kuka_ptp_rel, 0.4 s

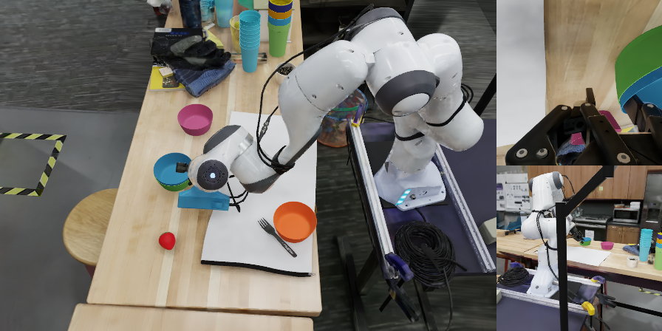R joints 36 29 -30 -116 -44 138 139, 619 -35 51, 18 -63 -76, 97 -1 24, 38. Camera 515 693 1012, -4 -60 -80, -100 7 0

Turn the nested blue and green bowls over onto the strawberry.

PTP_REL {A1 3.18, A2 5.64, A3 -1.18, A4 4.44, A5 -0.89, A6 -7.33, A7 3.02}
